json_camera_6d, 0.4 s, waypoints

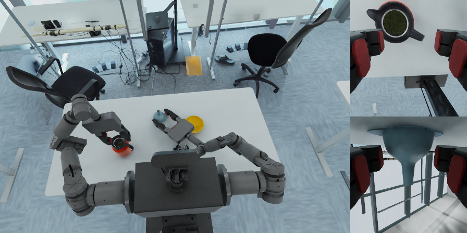R -117 -1 1575, -71 -47 53, -69 63 -36, 106. L -359 150 1274, 16 50 85, 98 -16 -9, 106. Camera 1395, -2 -51 -86
{"right": {"position": [-0.117, -0.001, 1.575], "rotation": [0.163, 0.620, 0.767, -0.686, 0.630, -0.364], "gripper": 0.106}, "left": {"position": [-0.359, 0.150, 1.274], "rotation": [-0.090, -0.852, 0.516, 0.983, -0.160, -0.093], "gripper": 0.106}}

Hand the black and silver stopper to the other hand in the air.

{"right": {"position": [0.014, 0.054, 1.503], "rotation": [0.171, 0.540, 0.824, -0.603, 0.719, -0.346], "gripper": 0.106}, "left": {"position": [-0.360, 0.149, 1.274], "rotation": [-0.090, -0.852, 0.515, 0.983, -0.160, -0.093], "gripper": 0.106}}
